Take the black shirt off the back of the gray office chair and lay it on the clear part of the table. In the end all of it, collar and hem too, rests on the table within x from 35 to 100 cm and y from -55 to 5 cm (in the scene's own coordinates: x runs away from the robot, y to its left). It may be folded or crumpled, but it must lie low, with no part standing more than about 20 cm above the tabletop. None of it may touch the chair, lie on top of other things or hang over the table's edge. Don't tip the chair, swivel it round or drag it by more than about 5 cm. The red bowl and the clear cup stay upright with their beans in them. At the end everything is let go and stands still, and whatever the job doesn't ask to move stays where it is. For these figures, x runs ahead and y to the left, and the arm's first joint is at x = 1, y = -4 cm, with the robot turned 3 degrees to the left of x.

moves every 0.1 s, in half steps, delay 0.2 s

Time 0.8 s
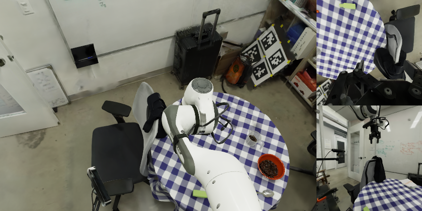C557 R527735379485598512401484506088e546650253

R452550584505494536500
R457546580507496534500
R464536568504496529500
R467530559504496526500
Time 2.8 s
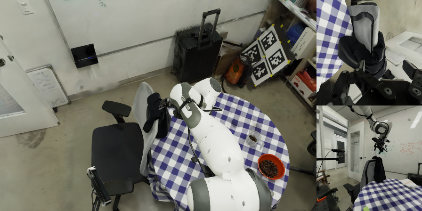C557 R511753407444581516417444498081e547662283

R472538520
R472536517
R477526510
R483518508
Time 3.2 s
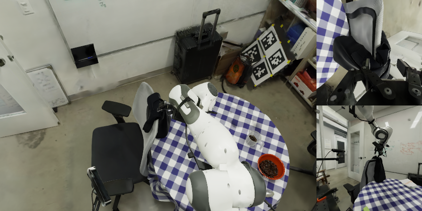C557 R506763410441579516420440498065e548666289

R491508505501500501460
R496506504501500501460
R497504506501500501460
R498502504501500501460
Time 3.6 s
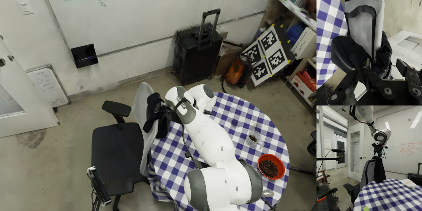C557 R503766411441579516420440498058e547668291

R498502504501500501460
R498502504500500500465
R498502504501500499474
R498502504501500499477
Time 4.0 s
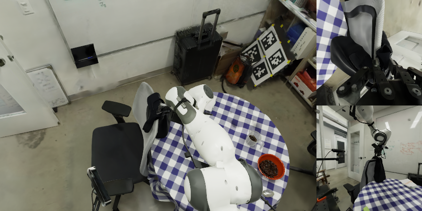C557 R503766411441579516420440498025e547668291

R498502504500500500477
R500502503500500500477
hold
R501486499
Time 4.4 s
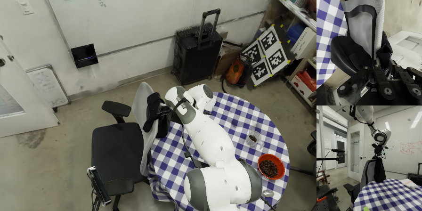C557 R503766412441579517420440498024e547668291

R501472499
R506448497
R507430493
R512416489
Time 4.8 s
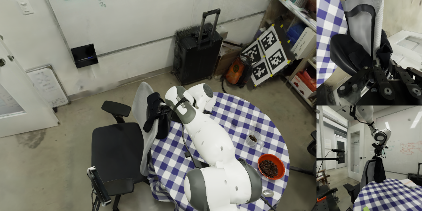C557 R503764412441579517420440498023e547667290

R515410489
R522404488
R525402486
R526418484
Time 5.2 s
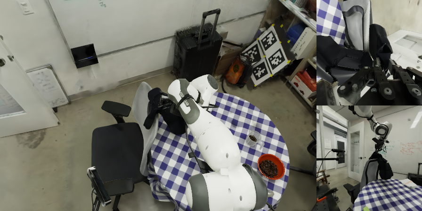C557 R505747412441579517420440497023e547663285

R525430486
R522446488
R519452488
R513474491
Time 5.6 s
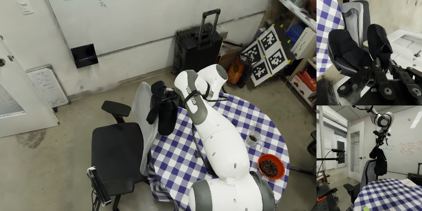C557 R510730410441579517420440497023e549660280

R507492493
R503500494
R502498496
R502496496
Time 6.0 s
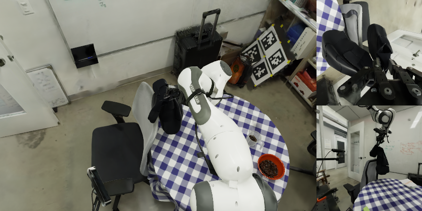C557 R512727409441579517420440498023e549659279

R502496496
R502498496
hold
hold
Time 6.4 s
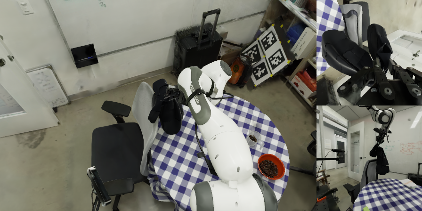C557 R512727409441579517420440497023e549659278

hold
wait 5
R519502491
R540504482
R565510468
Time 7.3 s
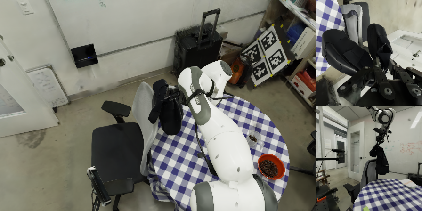C557 R513727408441579517420440498023e550658277

R572516464
R578534458
R583546460
R570570464
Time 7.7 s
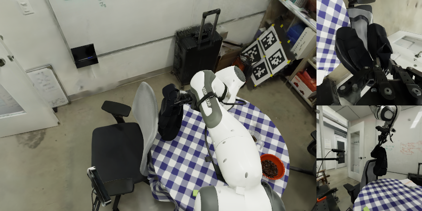C557 R526730402441579516420441498023e552656273

R555586469
R541600476
R539600483
R545596487
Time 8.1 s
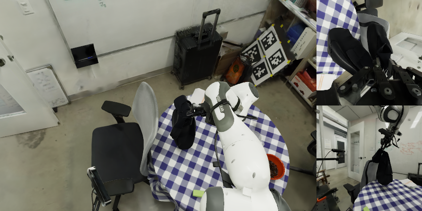C557 R541745394441579516420440498023e555656272

R552594488
R564588490
R573582494
R581588494
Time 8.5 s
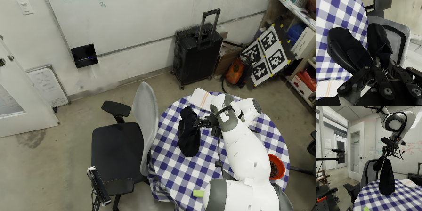C557 R553767389440579516420440498023e559660278

R578584497
R579572498
R579572498
R578578497
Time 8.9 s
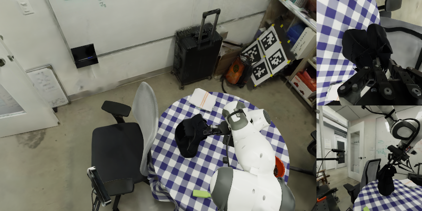C557 R570784387441579517420441498023e566667286

R577582498
R574578498
R572578496
R562572497
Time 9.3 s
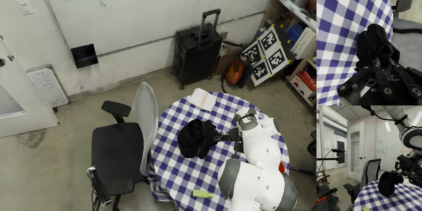C557 R585799386441579516420440498023e574675293

R555568498
R542556502
R535550500
R530546500
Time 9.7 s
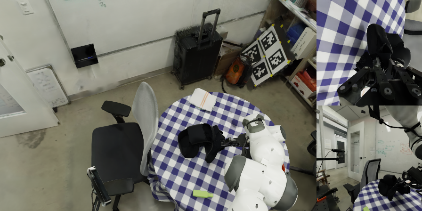C557 R597814384441579517420440498023e581686298

R530548500
R527544500
R524546500
R510528502
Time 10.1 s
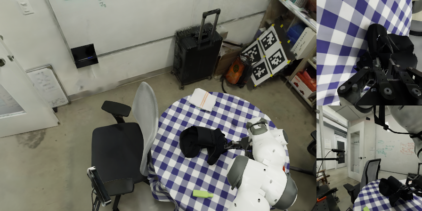C557 R605824384440578517420440498023e586694301

R501506504
R501496504
hold
hold
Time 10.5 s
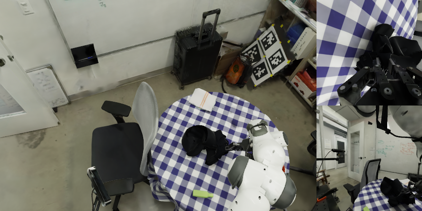C557 R606827384441579517420440497023e587698302

hold
hold
hold
hold
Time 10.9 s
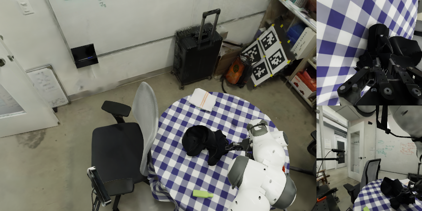C557 R606827384441579517420440498023e587698302

hold
R501500499500502500540
R503498500501502501540
R503498500501500501540
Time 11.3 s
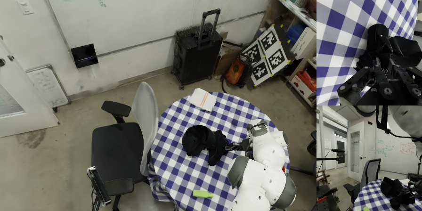C557 R606827384441579516420440498023e587698302

R500498500501500501539
R509490498500500500530
R517482495500500500522
R529466490500500500513
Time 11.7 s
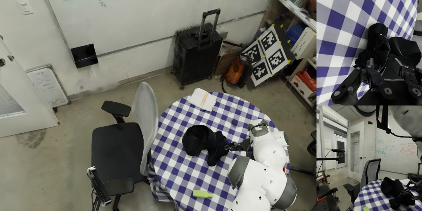C557 R606827384440578517420440498053e588698301

R535456487
R529440490
R520426495
R513412499
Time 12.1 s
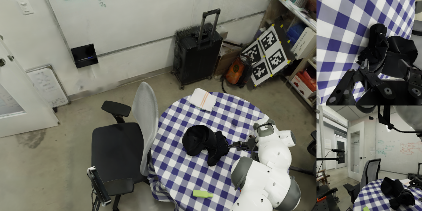C557 R613818382440578517420440498070e589694298

R511408498
R507418496
R502428496
R499446496
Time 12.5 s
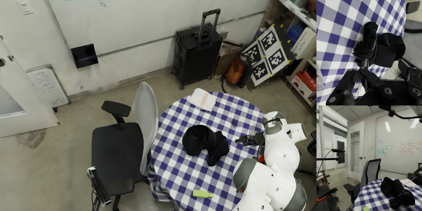C557 R616801383440578517420440498070e587687295

R500454497
R500478497
R499494499
R499504499
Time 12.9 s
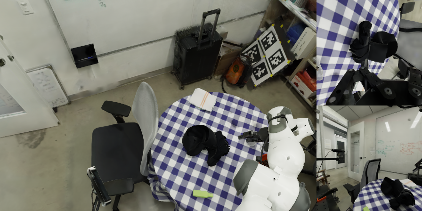C557 R616789383440578517420440498070e586682291

hold
hold
hold
hold
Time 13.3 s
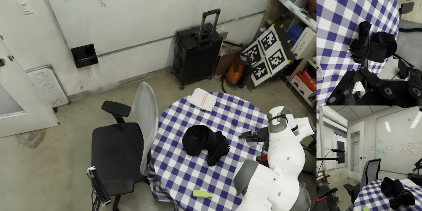C557 R616790382440578517420440498070e586681291

hold
hold
hold
hold
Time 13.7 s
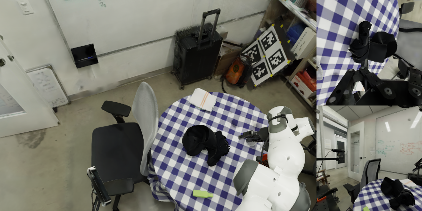C557 R616790382440578517420440498070e586681291

hold
hold
hold
hold
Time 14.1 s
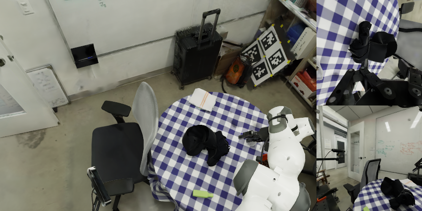C557 R616790382440578517420440498070e586681291

hold
hold
hold
hold
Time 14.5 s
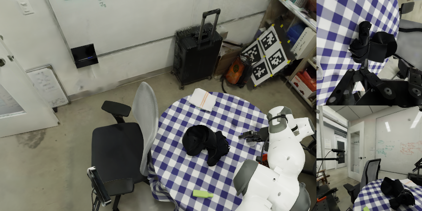C557 R616790382440578517420440498070e586681291

done
